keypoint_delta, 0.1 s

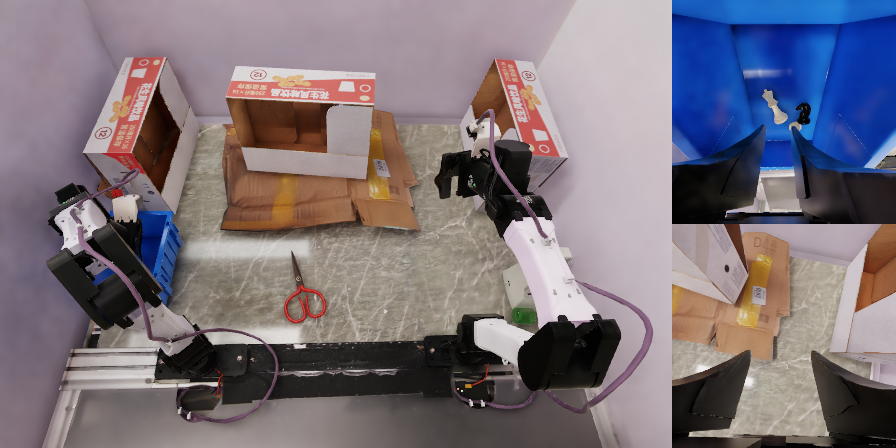R 297 705 549, -23 48 84, 97 0 26, 83. L -459 873 399, 2 97 23, 100 -2 0, 35. Camera 943, 3 86 50, 100 -4 0

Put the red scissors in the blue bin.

R500500500500500500500500500 L500478500496499500505499499
